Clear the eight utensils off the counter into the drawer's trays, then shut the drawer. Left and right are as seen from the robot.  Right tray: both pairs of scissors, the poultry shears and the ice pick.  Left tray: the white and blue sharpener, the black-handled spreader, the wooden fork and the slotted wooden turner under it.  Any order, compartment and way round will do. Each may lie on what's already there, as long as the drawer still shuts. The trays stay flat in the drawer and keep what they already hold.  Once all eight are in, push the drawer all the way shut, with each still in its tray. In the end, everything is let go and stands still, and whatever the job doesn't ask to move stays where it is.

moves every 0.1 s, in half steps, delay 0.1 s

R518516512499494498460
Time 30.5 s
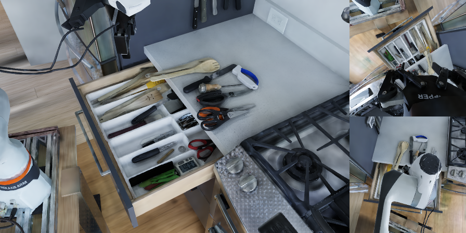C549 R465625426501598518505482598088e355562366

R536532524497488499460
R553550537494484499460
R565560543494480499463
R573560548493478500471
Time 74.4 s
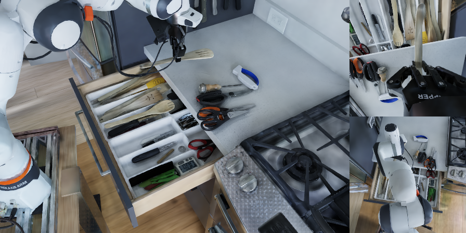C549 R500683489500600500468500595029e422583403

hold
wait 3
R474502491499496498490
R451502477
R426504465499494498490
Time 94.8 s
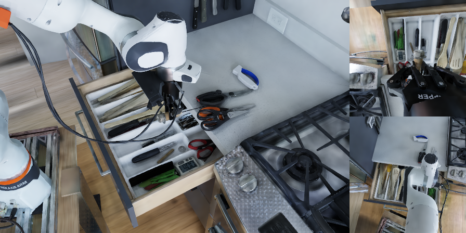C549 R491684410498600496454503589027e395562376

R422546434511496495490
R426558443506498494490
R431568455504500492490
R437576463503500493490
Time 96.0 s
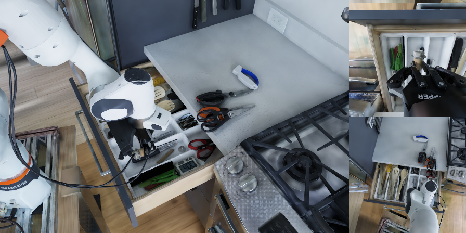C549 R470716396498600500452499588027e399563375

R494550487
R495548489
R495536489
R496532491
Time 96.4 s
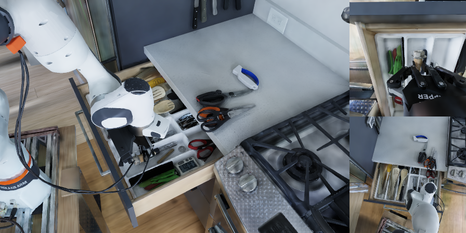C549 R470723396498600500452499588027e406565377

R497526492
R498522494
R499522496
R499522496
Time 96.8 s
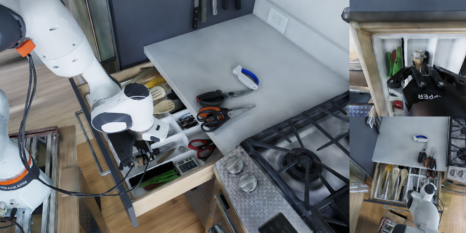C549 R469726395498600500452499588027e409567379

R502522496
R502522496
R504516495
R504510495
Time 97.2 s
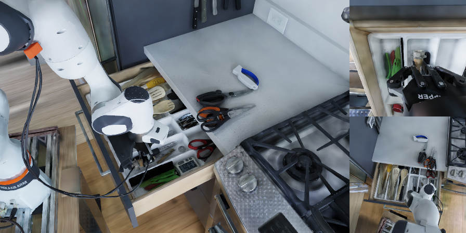C549 R469729395498600500452499588027e412568379

R503504493
R501500494
R501498494
R498498494
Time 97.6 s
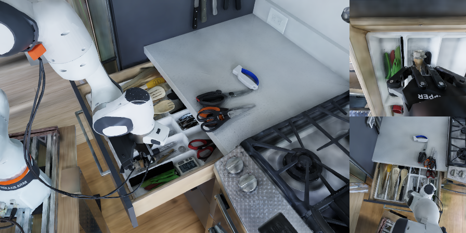C549 R470730395499600500452499588027e413569380

R494498494
R492500496
R492498498
R494498499
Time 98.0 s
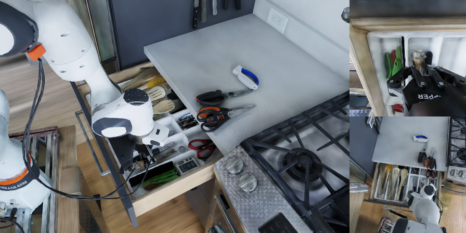C549 R470730395500600501452499588027e413569380

R497496499
R500496500
R500496500
R500496500
R500496500500500500514
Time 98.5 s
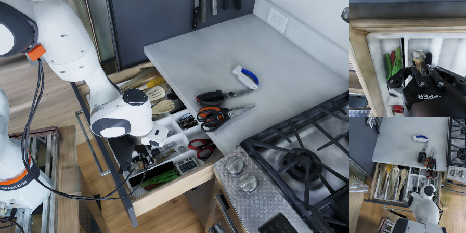C549 R469730395500600501452499588027e413569380

R500496500500500500508
R500496500500500500508
R500496500
hold
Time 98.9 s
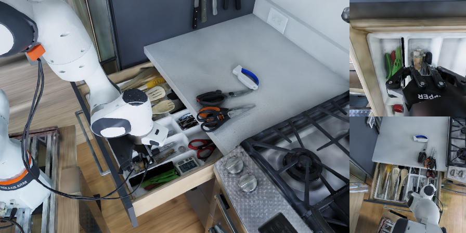C549 R470730395500600501452499588035e413569379

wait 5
R500478500
R500458500
R502414503
R505376504
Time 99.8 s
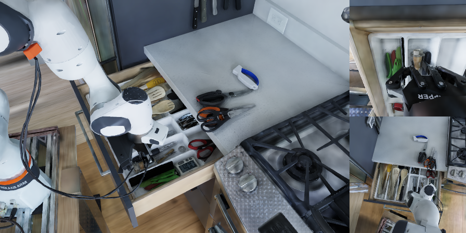C549 R470727395499600501452499588035e408566378

R521368517499502498517
R534374530498502497517
R547398541496504498514
R555424550496506501505
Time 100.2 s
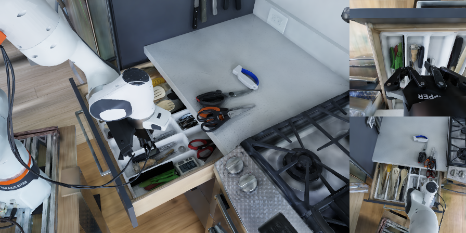C549 R473708398500600502452498588052e395562374

R563442554496506501500
R567452557496506501500
R571454556494506502500
R571456556495506503500
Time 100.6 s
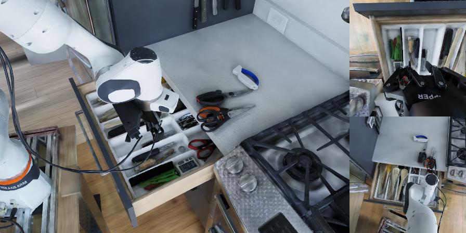C549 R480698406501600502453498588052e391561374

R574458557495506503500
R577462557495506503500
R579468558495508503500
R580470559494508502500
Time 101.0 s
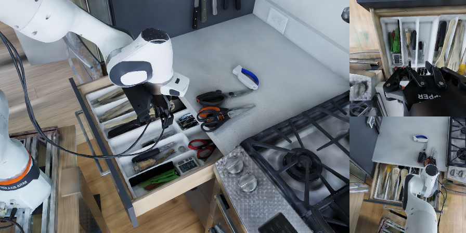C549 R488689413501600503455498589052e393561375

R584476562494508502500
R587482562492506503500
R591490564492506503500
R594496565492508503500
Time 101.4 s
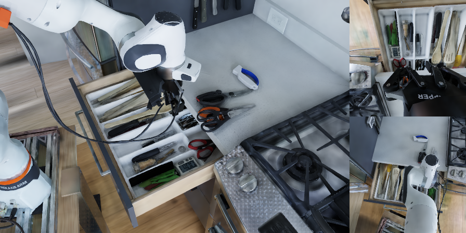C549 R497682421501600503456498590052e398563378

R598506567493508504500
R599512566493508504500
R602520567492508503500
R604524565494508502500
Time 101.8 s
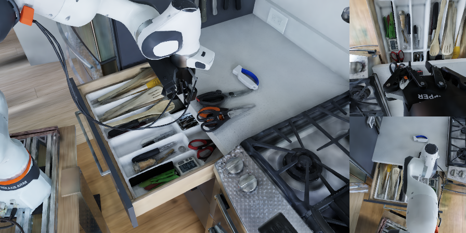C549 R508679430501600503458497591052e407567381

R605528567494508502500
R602528567492508503500
R581528549492508503500
R577528547491508501500
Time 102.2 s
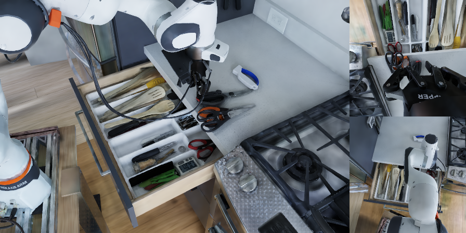C549 R519679438500600503460497591052e416572386

R572528543493508500500
R568526541493508500500
R555528533493506500500
R551528526491506501500
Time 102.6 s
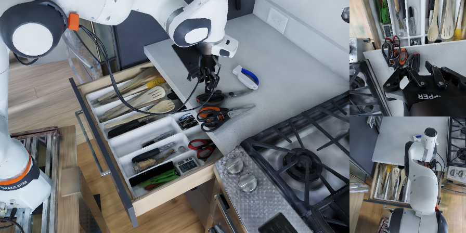C549 R525679443500600504461497592052e422577389

R547530524491506501500
R544528523493506500500
R542528523493506500500
R539530519493506500500
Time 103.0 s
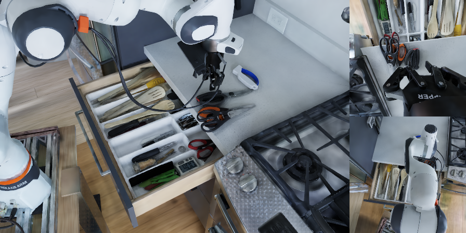C549 R529679446500600504462497592052e426580390

R537530519493506500500
R536530517493506500500
R536530517491506501500
R529530514491506501500
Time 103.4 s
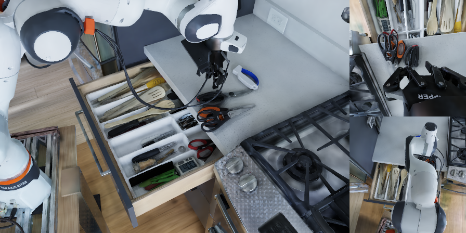C549 R532679448500600504462496592052e428582392

R526530509492504498500
R522530507492504498500
R518530505492504498500
R518530505492504498500
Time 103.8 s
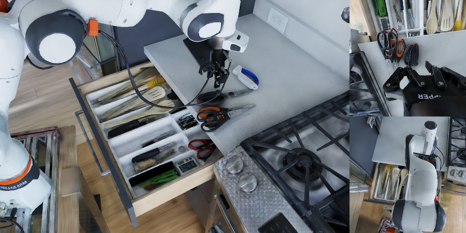C549 R533679448500600503462497592052e429584392

R517530503493506500500
R515528504493504500500
R511522502
R508512502
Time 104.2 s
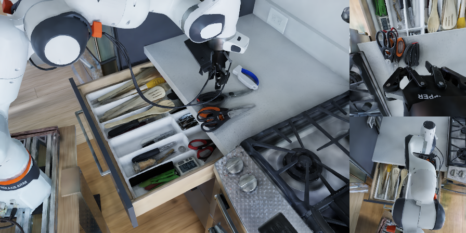C549 R534682449500600500464500593052e431586394

R504500499
R501494497
R498492497
R495494496
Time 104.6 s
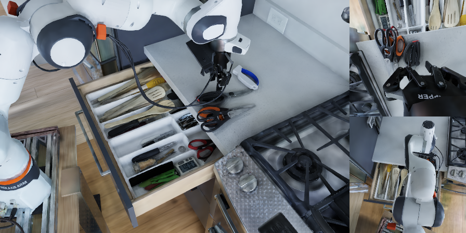C549 R535683449500600500464500593052e432588394

R493496497
R493498497
R493498497
R493498497
R493498497
R493498497
R494524494500502500500
R492550491501504502500
R493568493
